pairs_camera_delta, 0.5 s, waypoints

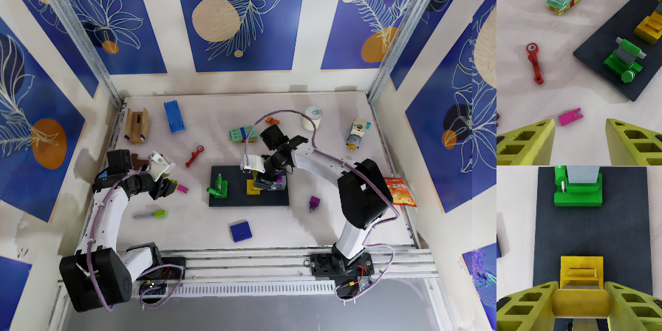R 26 48 967, -51 44 74, 0 -86 51, 35. L -257 45 913, 54 -7 84, 68 63 -39, 41. Camera 949, -2 -51 -86

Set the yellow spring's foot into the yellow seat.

R: position x=+1 y=+3 z=+7 rotation rx=-0.3 ry=+0.2 rz=+0.3 grip=-35 | L: position x=+0 y=+0 z=+0 grip=+1
